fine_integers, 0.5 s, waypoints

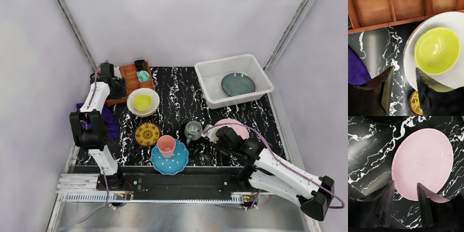R 173 -208 121, 59 19 -78, 75 -50 44, 35. L 430 308 142, 53 -10 -84, 11 -98 19, 31. Camera -186 23 975, 51 1 -86, 1 -100 -1
17320,-20802,12064,24112,14807,9556,3503,42987,30785,14168,28693,2322,8129,3134

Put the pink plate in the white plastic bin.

17119,-20771,8298,23437,14590,10009,3500,42994,30785,14175,28693,2321,8131,3166
